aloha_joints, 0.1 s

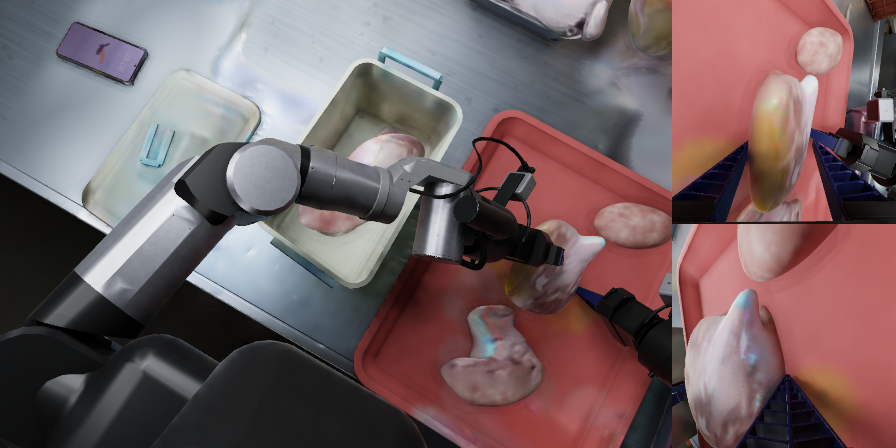R joints -29 -58 12 -61 -101 71 -95, 438 -348 14, 38 55 -75, -13 -76 -63, 0. L joints -93 13 -92 -61 87 22 8, 442 -246 66, 30 -66 -68, 4 -71 70, 73. Camera 176 -3 914, 17 10 -98, 49 -87 0
[-1.622, 0.235, -1.602, -1.072, 1.525, 0.380, 0.134, 0.71, -0.505, -1.007, 0.202, -1.073, -1.754, 1.234, -1.654, 0.00]

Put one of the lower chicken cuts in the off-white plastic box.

[-1.619, 0.217, -1.579, -1.059, 1.560, 0.369, 0.181, 0.65, -0.506, -1.000, 0.203, -1.078, -1.759, 1.238, -1.653, 0.00]
